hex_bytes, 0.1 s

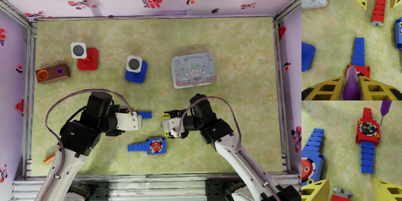R 53 764 -25, -83 56 -6, -14 -11 98, 47. L -81 692 5, 49 85 16, 8 14 -99, 13. Camera 862, 0 100 9, 100 0 0

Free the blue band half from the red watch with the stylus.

82385A8A67EA8028428237B07C383E7C47D77E8FFB
